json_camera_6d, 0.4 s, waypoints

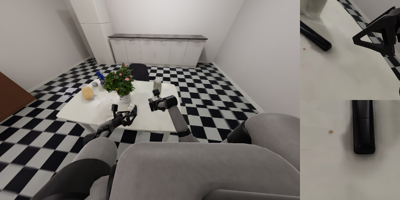R 49 40 679, -25 12 96, 92 -29 27, 90. L -126 93 578, 71 -37 60, 66 6 -75, 89. Base. Camera 637, 0 -70 -71
{"right": {"position": [0.049, 0.040, 0.679], "rotation": [-0.316, -0.948, 0.038, 0.916, -0.294, 0.272], "gripper": 0.090}, "left": {"position": [-0.126, 0.093, 0.578], "rotation": [-0.240, -0.926, -0.291, 0.663, 0.062, -0.746], "gripper": 0.089}, "base": [0.000, 0.000, 0.000]}

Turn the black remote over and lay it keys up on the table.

{"right": {"position": [0.049, 0.040, 0.679], "rotation": [-0.316, -0.948, 0.039, 0.917, -0.294, 0.271], "gripper": 0.089}, "left": {"position": [-0.126, 0.094, 0.578], "rotation": [-0.240, -0.926, -0.291, 0.663, 0.062, -0.746], "gripper": 0.089}, "base": [0.020, 0.000, -0.004]}
